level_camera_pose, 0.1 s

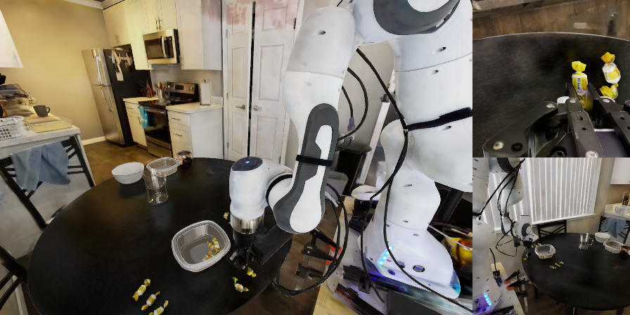R 33 532 391, 1 100 0, -73 1 -68, 13. Camera 578, 0 41 91, 100 0 0
R508633348501600500427501432013

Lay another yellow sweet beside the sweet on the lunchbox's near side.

R509637347501600500428500430000
